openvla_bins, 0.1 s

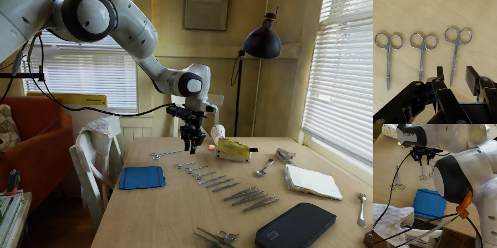R 15 108 962, -12 97 22, -61 -24 76, 31. Camera 432, 3 -96 -27

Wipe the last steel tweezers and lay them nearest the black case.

129 129 118 129 117 125 93
